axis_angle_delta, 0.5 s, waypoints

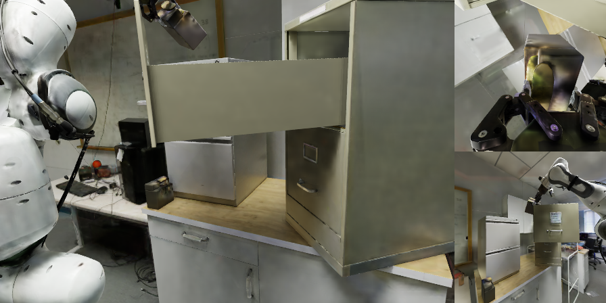R 536 99 799, 83 4 -55, -50 49 -72, 58. Camera -181 -571 569, 81 54 -23, 54 -84 -6

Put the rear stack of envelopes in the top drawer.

position: -8.6 -16.2 -12.1; rotation: 0.10 0.99 -0.03 30.6; gripper: 1.9
